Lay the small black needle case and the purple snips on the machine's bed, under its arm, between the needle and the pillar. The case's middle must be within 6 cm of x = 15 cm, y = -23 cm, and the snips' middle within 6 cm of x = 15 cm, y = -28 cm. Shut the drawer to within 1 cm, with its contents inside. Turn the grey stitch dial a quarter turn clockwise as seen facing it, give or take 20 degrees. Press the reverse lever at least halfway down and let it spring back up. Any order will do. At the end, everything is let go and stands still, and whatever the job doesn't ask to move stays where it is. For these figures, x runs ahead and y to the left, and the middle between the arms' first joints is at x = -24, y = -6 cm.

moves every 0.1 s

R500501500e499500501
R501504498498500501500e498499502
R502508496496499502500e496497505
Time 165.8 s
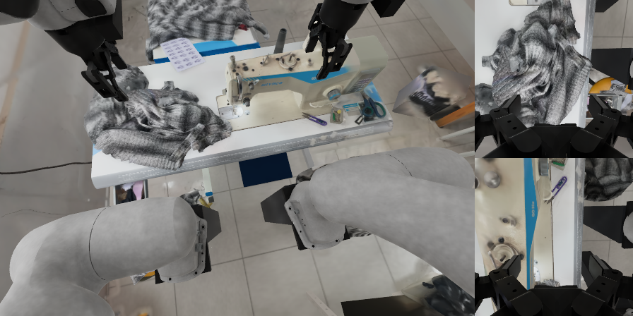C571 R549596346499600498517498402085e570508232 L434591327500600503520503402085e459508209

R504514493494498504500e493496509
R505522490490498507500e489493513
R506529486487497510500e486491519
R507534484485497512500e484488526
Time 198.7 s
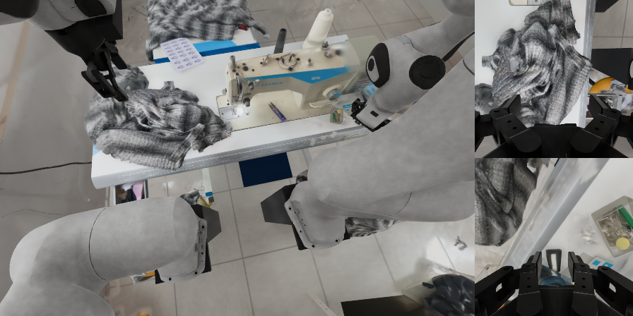C571 R623663345522595520431501572034e576513308 L434591327500600503520503402085e459508209

R504510501
R504508501
R504506501
R503505502
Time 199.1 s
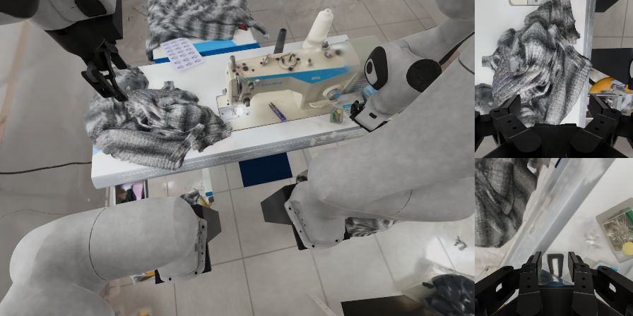C571 R623665345522596519431501572034e576514310 L434591327500600503520503402085e459508209

R502505503e494503506
R502505503e494503506
R501504502
R500504501
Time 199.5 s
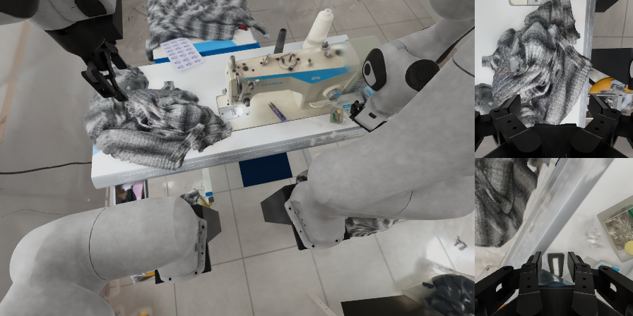C571 R624666345523595519431502572034e575515311 L434591327500600503520503402085e459508209

R500504501
R500504501
R500504501
R500504501
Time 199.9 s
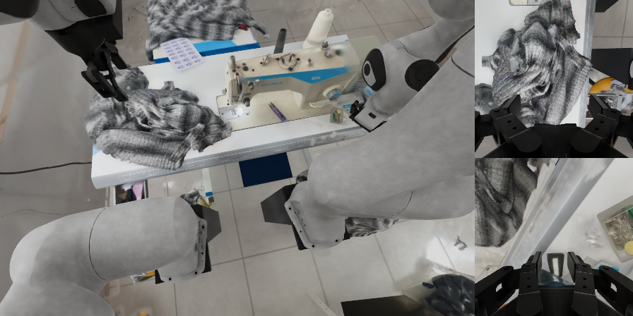C571 R624666345523595519431502572034e575515312 L434591327500600503520503402085e459508209

R500504501
R500504500
R500503500
R500503500
R501502499
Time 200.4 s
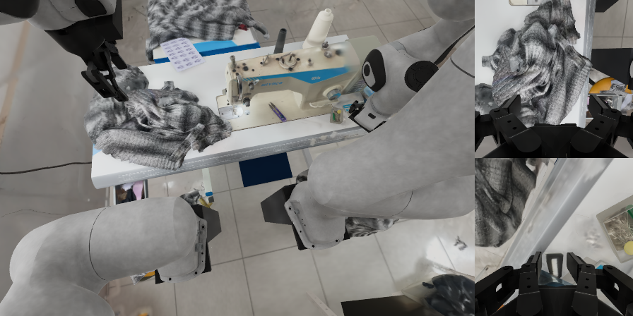C571 R623666345523595520431501572034e575515312 L434591327500600503520503402085e459508209

R501502499
R501502499501500500466
R501502499501500500466
R500502500501500500468
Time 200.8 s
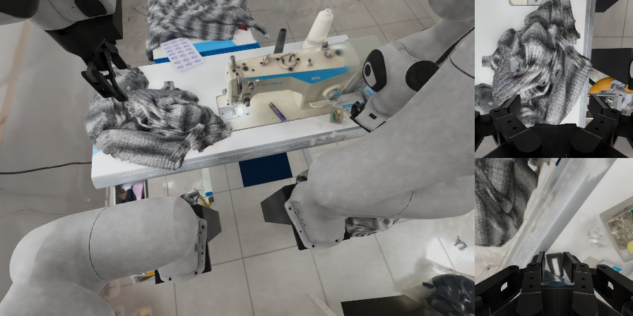C571 R624666345523595520431502573024e575515312 L434591327500600503520503402085e459508209

R498504502502500501475
R497503502502500501476
R497504501501500501478
R496504500501500501478
